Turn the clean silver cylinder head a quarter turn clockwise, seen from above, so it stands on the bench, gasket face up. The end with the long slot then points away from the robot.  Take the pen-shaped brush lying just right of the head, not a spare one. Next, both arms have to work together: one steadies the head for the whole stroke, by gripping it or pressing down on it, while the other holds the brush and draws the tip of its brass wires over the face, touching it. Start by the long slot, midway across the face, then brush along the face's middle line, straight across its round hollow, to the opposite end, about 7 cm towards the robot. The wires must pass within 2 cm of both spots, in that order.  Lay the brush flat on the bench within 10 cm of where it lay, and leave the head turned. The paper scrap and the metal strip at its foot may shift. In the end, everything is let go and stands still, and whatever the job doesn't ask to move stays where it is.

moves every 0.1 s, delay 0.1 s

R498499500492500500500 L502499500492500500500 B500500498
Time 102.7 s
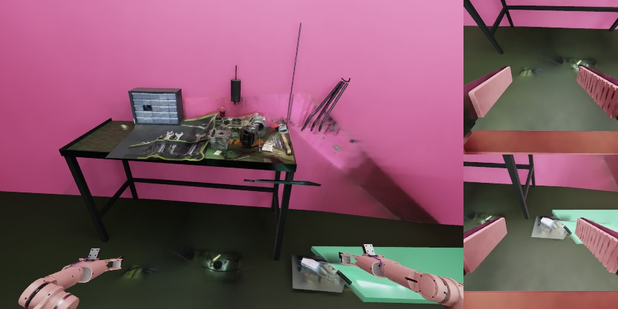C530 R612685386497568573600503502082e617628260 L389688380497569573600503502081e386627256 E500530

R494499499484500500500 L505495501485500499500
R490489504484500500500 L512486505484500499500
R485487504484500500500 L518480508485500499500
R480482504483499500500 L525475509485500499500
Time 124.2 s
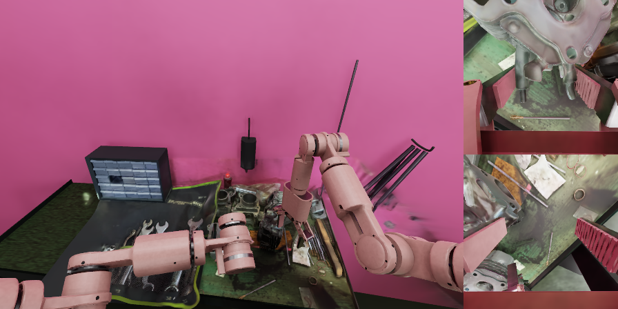C530 R547646371500600501551501414082e566583314 L505662366502591541579473555063e443587306 E500530

hold
hold
R496503496500500500460 L497499498500508500490
R493505492500500500460 L494498496500516500490
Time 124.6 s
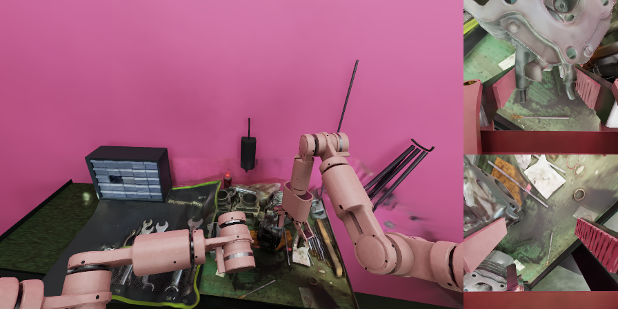C530 R547647371500600501550501414078e566583313 L505661366504591541581473552063e441588306 E500530

R494504493500500500460 L494500497500512500490
R494504493500501500471 L494501497500511500490
R493506491500501500487 L493500497500515500490
R495504493 L494500498500511500490
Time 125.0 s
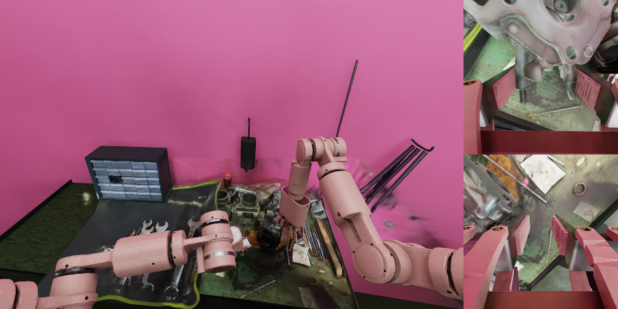C530 R544649369500600501550501413028e565586311 L503661364512591540590473534063e432594309 E500530

R494504493 L493500499500511500490e486513498
R493506492 L492500499500515500490e482514498
R495505494 L494501499499510500490
R494505493499501500500 L494500500500511500490
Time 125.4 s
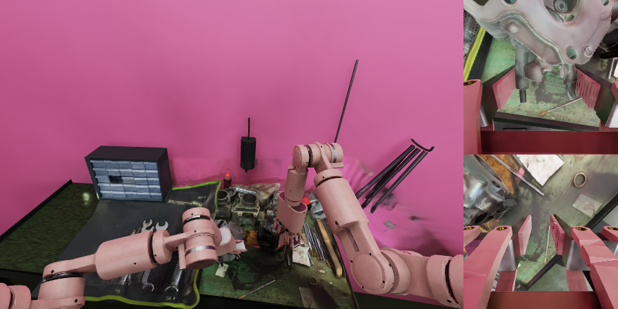C530 R542651365500600501550501413025e563588308 L500662364519591536595474517063e425598309 E500530

R492506491 L493499500500515500490
R494504494 L493500501500510500490e487506500
R495504494 L492500502500511500490e488505499
R493506492500501500500 L493500500500515499490
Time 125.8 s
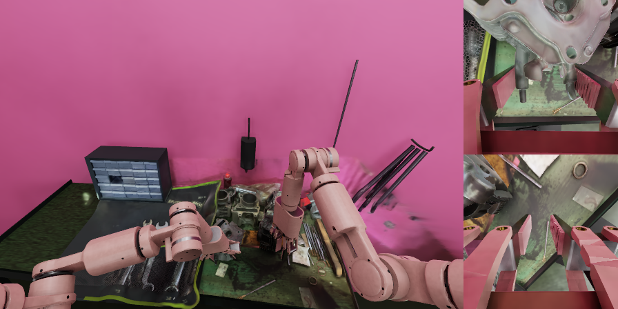C530 R539653362500600500549500413025e562589306 L497662363525591532596474499063e418600311 E500530

R495505494 L495499501500510499490
R495505494 L494500503500511500490
R493507492 L493499503500516500490
R494505494500501500500e503507497 L494498503500511500490
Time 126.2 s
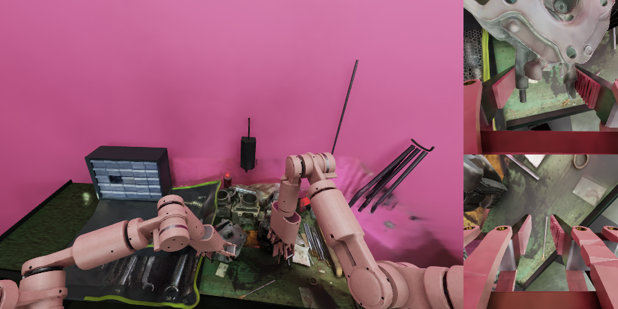C530 R537656359500600500548500412025e561591303 L494662363532591525594473479063e412600313 E500530

R494505494e504506498 L494499504500510500490
R495507493 L494499504500515500490
R495506494 L495498504500510500490
R494506495 L494498504500510500490
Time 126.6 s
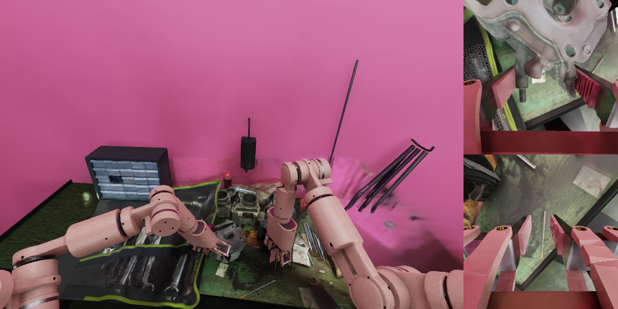C530 R534658357500600500547500412025e561593302 L491662365536591519589473463063e407596316 E500530

R493507493500501500500 L494499504500516500490
R494506494 L495499505500511500490
R494506495e504505498 L495498506500510500490
R493508494e505506498 L495498506500515500490
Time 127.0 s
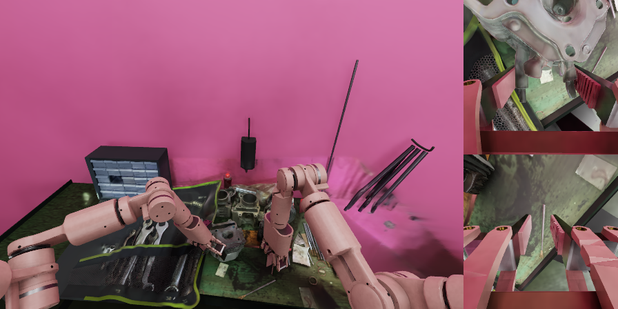C530 R531661354500600501547501412025e560594300 L489662366539592511580473447063e405593319 E500530

R497507496500501500500 L496498506501510500490
R496506495 L497498506500510499490
R494507495 L496500505500514499490
R494507495 L497498506500510500490
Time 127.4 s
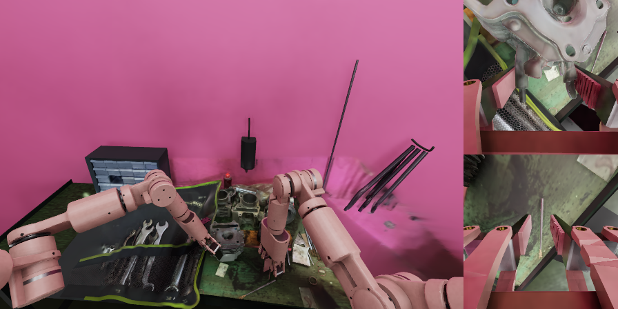C530 R529664353500600500546501411025e561596299 L486662368540591504568473432063e406588322 E500530

R495507496 L498500505500509500490
R496507497e505503501 L499500505500511500490
R496506497500501500500e506503502 L499500505500509500490
R498505498 L500499504500508499490
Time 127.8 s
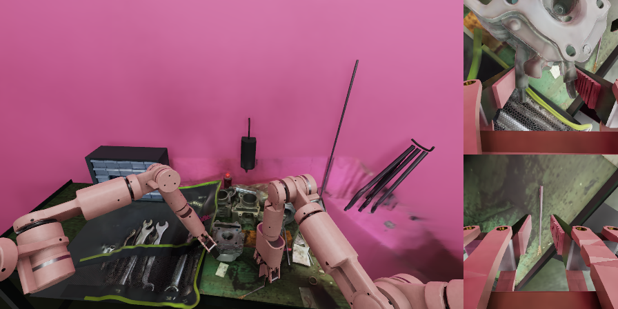C530 R526667350499600500546501411025e561597298 L485663370540591497557473422063e410582324 E500530

R497505498 L500501502500504500490
R497505498 L501503501
R497504498 L501504500
R498504499 L501503499
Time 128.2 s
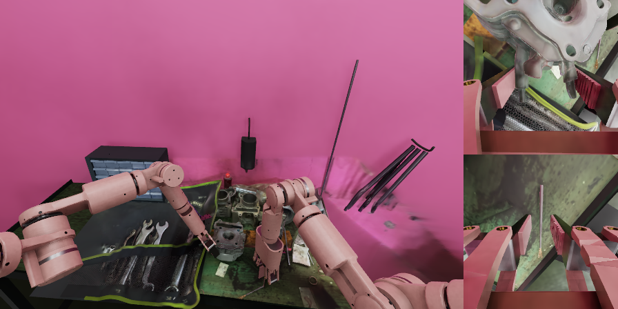C530 R526669350500600501545501411025e562597298 L485664372540591495552473419063e414578325 E500530

R498504499 L500503499
R498503499e505501504 L500503500
R498502499e506501504 L500502500
R500502500 L500501500
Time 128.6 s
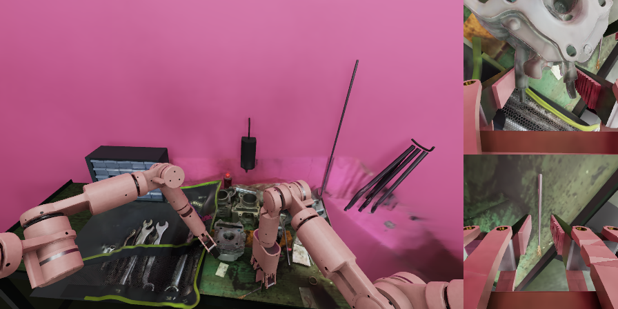C530 R524671349499600500545500411025e562597298 L485665372541591495551473419063e414579325 E500530

R499502500 L500502500
R499502500500501500500
R499502500 L500501499
R499502499
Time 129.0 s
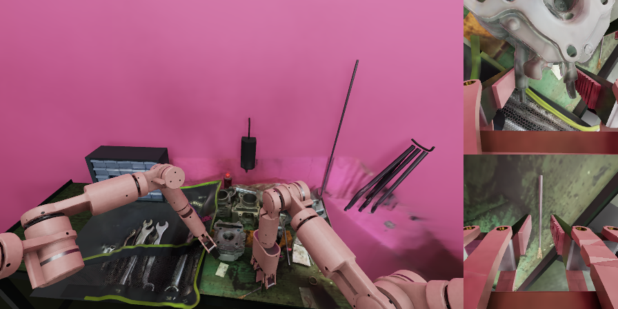C530 R524672349499600500545500411025e562597298 L485665372541591495551473419063e415579324 E500530

R499502499 L500501500
R499502500 L500501500
R499502500e505500504 L500501500
Re505500504 L500502500
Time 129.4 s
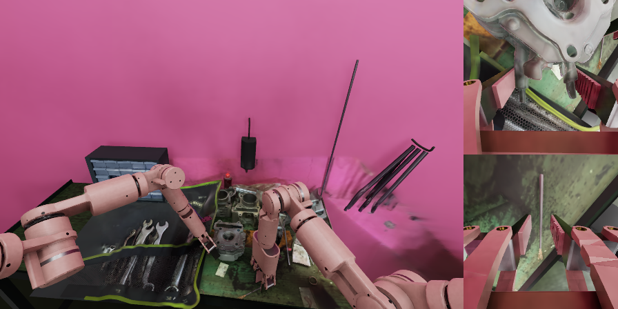C530 R523673349499600500544500410025e563597298 L485666371541591495551473419063e415579324 E500530

R500501501
R499502500 L500501499
R499502500 L500501500
R499502500 L500502500
